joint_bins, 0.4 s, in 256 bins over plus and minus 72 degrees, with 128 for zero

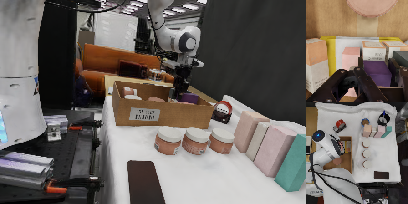R joints 35 47 -3 -86 2 133 29, 602 378 111, -1 0 -100, -1 100 0, 45. Camera 183 -450 347, 31 90 -31, 95 -27 19

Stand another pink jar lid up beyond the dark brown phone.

129 120 127 125 127 124 129 127
